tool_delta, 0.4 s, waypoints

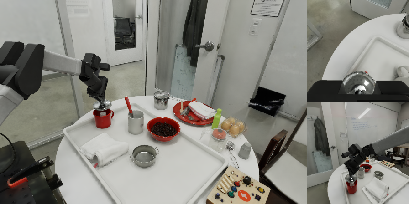R -237 437 766, 15 73 67, 98 1 -22, 14. Camera 590, 2 49 87, 100 -4 0

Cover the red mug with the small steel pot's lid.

R471500523500495499486
